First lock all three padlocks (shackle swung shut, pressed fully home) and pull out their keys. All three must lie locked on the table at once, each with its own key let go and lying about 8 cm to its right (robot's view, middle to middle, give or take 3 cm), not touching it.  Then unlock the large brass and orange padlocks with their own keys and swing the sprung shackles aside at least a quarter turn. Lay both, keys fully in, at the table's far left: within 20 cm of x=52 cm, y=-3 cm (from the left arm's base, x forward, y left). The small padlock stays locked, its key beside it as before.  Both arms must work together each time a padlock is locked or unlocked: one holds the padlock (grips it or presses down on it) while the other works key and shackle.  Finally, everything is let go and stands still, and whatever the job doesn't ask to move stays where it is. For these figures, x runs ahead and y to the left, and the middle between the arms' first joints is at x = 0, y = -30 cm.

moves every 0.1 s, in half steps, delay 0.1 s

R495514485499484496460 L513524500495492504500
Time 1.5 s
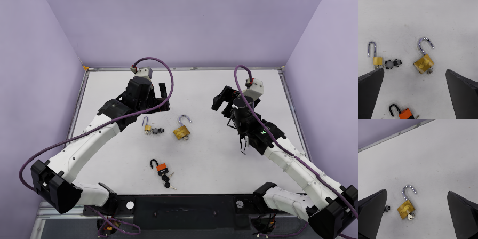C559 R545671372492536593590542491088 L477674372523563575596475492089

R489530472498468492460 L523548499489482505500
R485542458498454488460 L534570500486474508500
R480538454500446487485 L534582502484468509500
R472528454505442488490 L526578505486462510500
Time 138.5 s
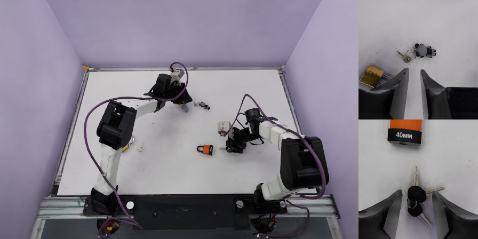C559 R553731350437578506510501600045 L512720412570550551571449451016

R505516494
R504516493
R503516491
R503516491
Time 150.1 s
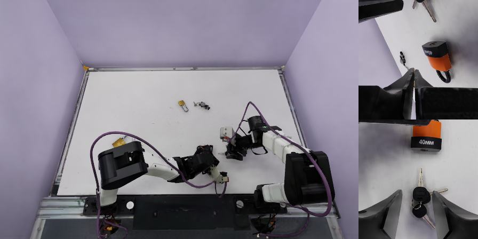C559 R551729342432573507513502599045 L534722346557554562461584463000

R512532507498506486500
R510530505497506489500
R506526500497504490500
R507522496496502493500
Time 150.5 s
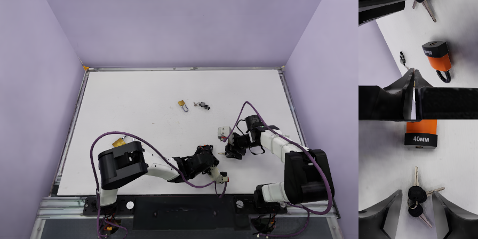C559 R552731344436576509515501599045 L534722346557554562461584463000

R506520492496502493500
R505520490496502493500
R505522490496502493500
R505520490496502493500
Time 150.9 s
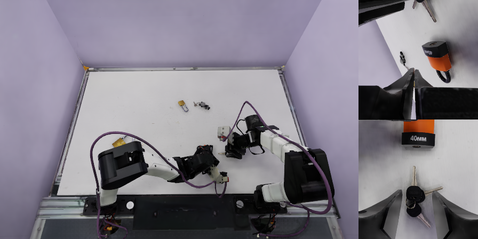C559 R552731345436577510515500599045 L534722346557554562461584463000

R505518488494500495500
R504510493
R501504498
hold
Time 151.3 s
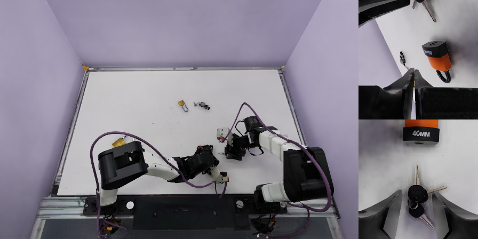C559 R553733344438578509516502599045 L534722346557554562461584463000

hold
hold
R499500498500500500460
R499500498500500500460
R499500498500500500465
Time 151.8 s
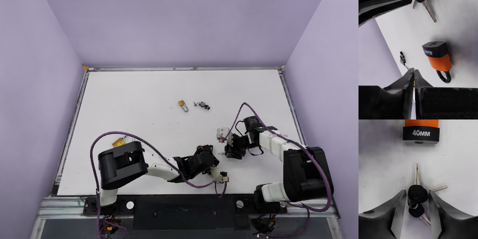C559 R553733344439578509516502599029 L534722346557554562461584463000

R499500498500500500477
R499500498500500500477
R499500498500500500477
R500494500501502510490
R500486500501504518490
R500480500502504527490
R498478501502504527490
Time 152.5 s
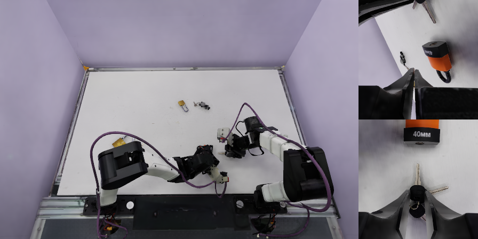C559 R553733343436577509517503599023 L534722346557554562461584463000

R494478502502500522490
R489480499503498516490
R489482499503496511490
R491486498503498510490
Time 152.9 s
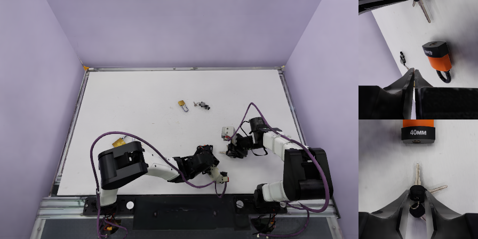C559 R553732344432572511520504598023 L534722346557554562461584463000

R494486500503498510490
R494488500502498508490
R496490499
R498494501
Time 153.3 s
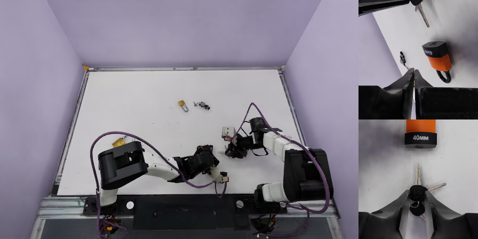C559 R552731343429570510518504598023 L534722346557554562461584463000

R501496502
R501498504
R501500504
R501500504
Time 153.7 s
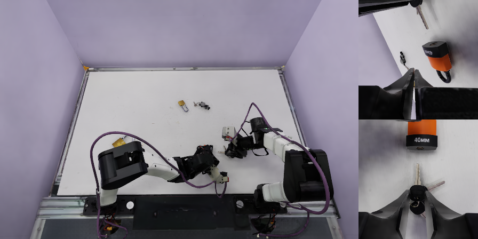C559 R552731343428569510517503598023 L534721346557554562461584463000

R501500504
R501500504
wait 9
R497500503 L499518498
R493502504501502502490 L499532496500498500500
R491502505 L498542494
R493502506 L494540495
R489504505503502503490 L492534494500496500500
R484504503 L489530497
